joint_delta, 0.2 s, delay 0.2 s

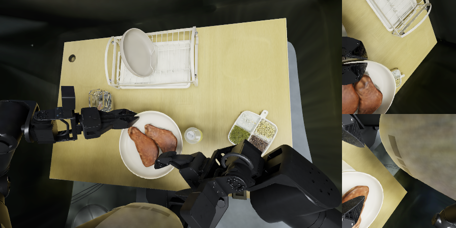R joints 3 -66 4 -149 -26 7 73, 169 -60 335, -32 76 -57, 76 56 33, 92. L joints -37 60 -27 -128 106 66 11, 357 59 294, 19 -74 -65, -77 -52 37, 5. Camera 300 -199 852, 12 24 -97, 3 -97 -23

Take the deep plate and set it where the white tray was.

R501500499499499502500501 L511504516509492498489495
